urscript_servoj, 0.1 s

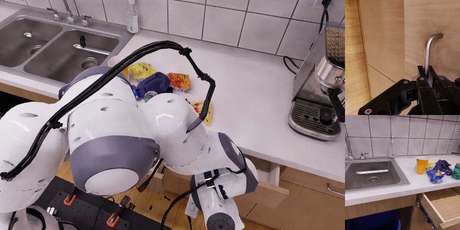R joints -50 40 -3 -120 97 148 -57, 397 -428 65, 61 2 -79, 79 3 62, 9. Camera 3 -385 942, 59 24 -77, 38 -92 0
servoj([-0.8675, 0.6900, -0.0608, -2.0921, 1.6908, 2.5806, -0.9971])
rq_move(230)

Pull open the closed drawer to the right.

servoj([-0.8711, 0.6435, -0.1055, -2.1618, 1.5955, 2.5991, -0.9575])
rq_move(254)
